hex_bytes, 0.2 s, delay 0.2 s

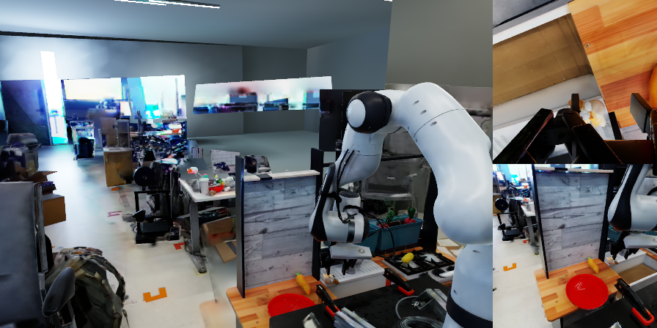R 342 657 1048, -2 98 21, -100 -2 1, 55. Camera 763, 0 22 98, 100 0 0

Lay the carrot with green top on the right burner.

7E18C28477E278778B620
